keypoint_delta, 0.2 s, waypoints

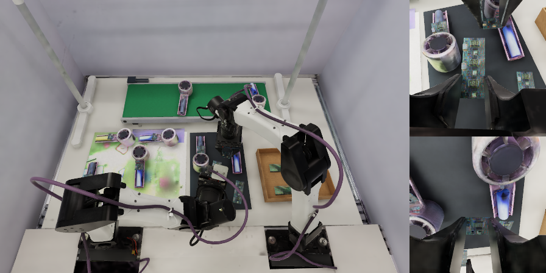R 95 775 405, 7 99 10, 99 -5 -14, 27. L 43 763 296, 21 30 93, 97 2 -22, 28. Camera 851, 1 86 52, 100 -2 0

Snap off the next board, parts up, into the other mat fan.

R521492499515496511462501523 L500500500473499506527500494
